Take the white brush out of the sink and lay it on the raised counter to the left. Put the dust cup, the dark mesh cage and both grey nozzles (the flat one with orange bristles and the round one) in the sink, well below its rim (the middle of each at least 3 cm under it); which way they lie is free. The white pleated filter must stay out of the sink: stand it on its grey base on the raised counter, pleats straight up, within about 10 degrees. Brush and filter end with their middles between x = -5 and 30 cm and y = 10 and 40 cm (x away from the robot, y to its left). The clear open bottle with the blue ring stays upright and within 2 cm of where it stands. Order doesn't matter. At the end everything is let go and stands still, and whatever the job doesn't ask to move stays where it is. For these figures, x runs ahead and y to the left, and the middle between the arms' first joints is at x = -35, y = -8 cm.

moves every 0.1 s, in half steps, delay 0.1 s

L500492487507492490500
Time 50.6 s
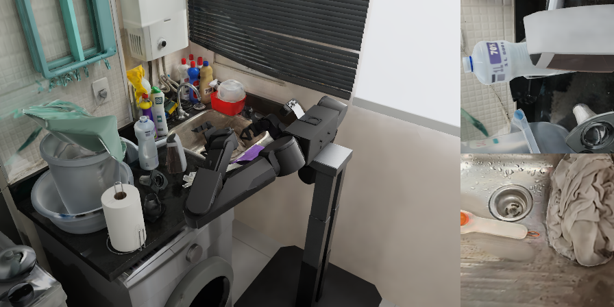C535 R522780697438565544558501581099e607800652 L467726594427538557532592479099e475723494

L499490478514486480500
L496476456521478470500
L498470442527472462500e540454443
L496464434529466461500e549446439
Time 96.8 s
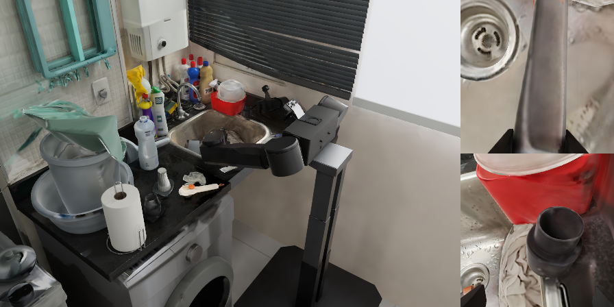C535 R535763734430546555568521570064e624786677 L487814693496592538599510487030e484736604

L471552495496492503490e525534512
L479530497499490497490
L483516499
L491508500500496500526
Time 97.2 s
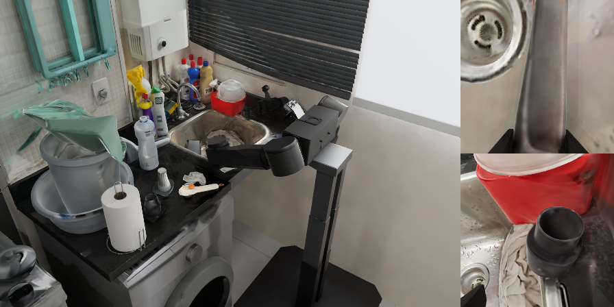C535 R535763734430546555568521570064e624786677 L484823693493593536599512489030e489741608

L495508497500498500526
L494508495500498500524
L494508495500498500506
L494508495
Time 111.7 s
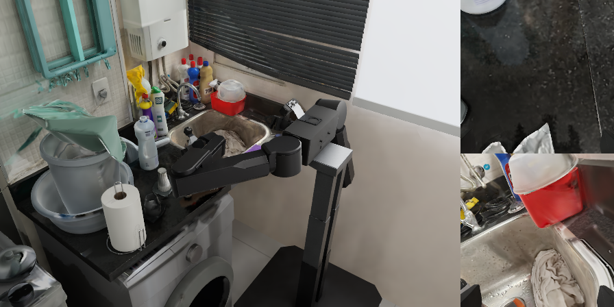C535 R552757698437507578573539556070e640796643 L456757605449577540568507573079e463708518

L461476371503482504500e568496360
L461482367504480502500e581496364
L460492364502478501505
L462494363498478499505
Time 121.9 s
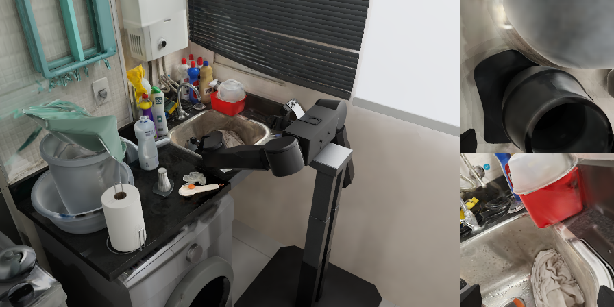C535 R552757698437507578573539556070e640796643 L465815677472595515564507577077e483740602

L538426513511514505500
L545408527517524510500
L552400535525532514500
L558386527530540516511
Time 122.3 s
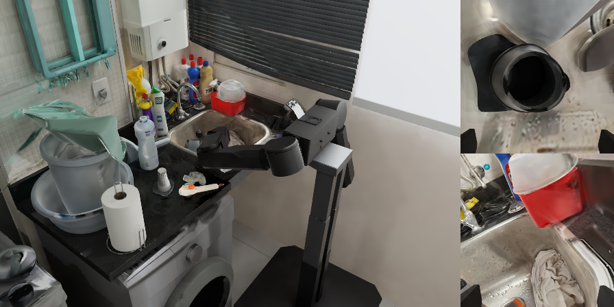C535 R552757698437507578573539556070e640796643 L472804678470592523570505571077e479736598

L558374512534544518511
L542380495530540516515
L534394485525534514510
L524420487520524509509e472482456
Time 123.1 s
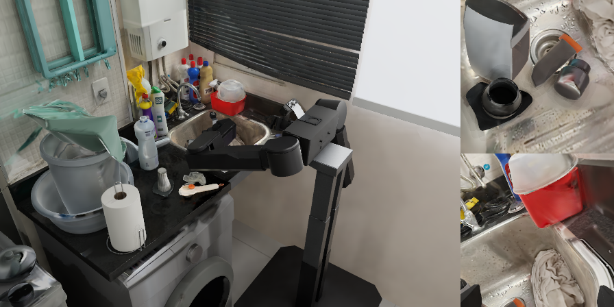C535 R552757698437507578573539556070e640796643 L481777678470577555589502546099e469729584

L506486501
L506486501
L504486500
L503490499
L500490500
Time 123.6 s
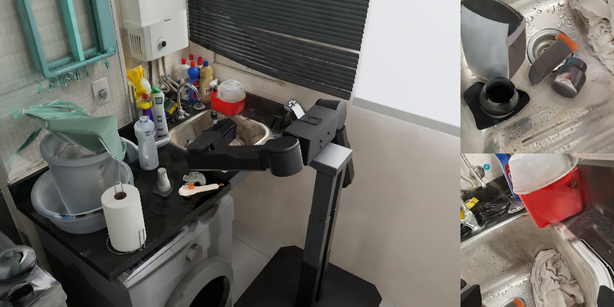C535 R552757698437507578573539556070e640796643 L483777678470577556589502545099e469729584

L499492502
L499492502
L497494501
hold
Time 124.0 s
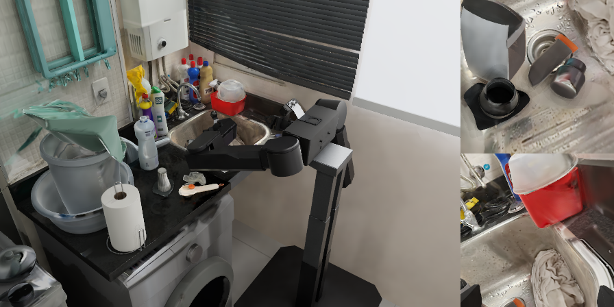C535 R552757698437507578573539556070e640796643 L483776678470577556589502545099e469729584

hold
hold
hold
hold
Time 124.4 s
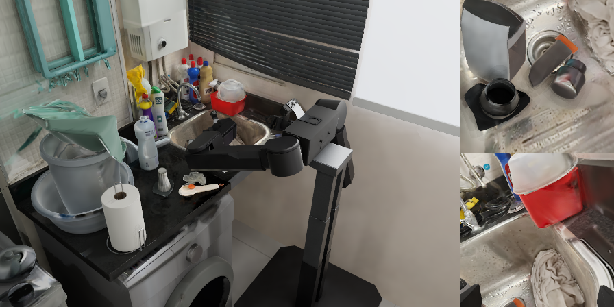C535 R552757698437507578573539556070e640796643 L482775678470577556589502545099e468728584

hold
hold
hold
hold
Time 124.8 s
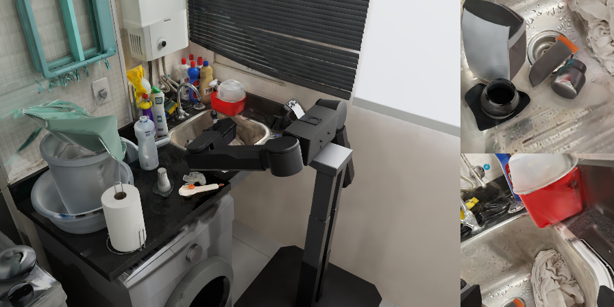C535 R552757698437507578573539556070e640796643 L482775678470577556589502545099e468728584

hold
hold
hold
hold
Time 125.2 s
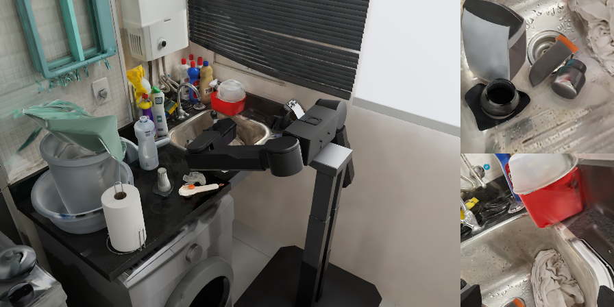C535 R552757698437507578573539556070e640796643 L482775678470577556589502545099e468728584

done
